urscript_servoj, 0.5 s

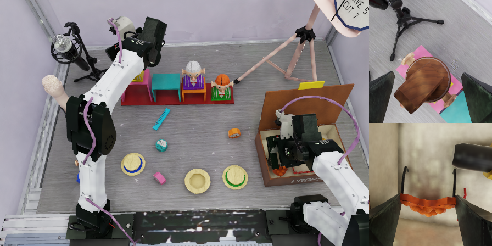R joints 4 56 28 -35 -8 -4, 190 -269 49, 43 18 -89, 20 -97 -10, 68. L joints -23 119 113 -50 -52 -50, 501 222 208, 62 60 -51, 69 -72 -1, 86. Camera -167 13 957, 49 3 -87, -2 -100 -4
servoj([0.0782, 0.9813, 0.4815, -0.6101, -0.1426, -0.0701]) # right
rq_move(56) # right
servoj([-0.3989, 2.0737, 1.9727, -0.8677, -0.9117, -0.8665]) # left
rq_move(3) # left

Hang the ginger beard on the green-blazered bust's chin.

servoj([0.0782, 0.9804, 0.4807, -0.6101, -0.1426, -0.0701]) # right
rq_move(176) # right
servoj([-0.3980, 1.9828, 1.9521, -0.8635, -0.9061, -0.8636]) # left
rq_move(0) # left
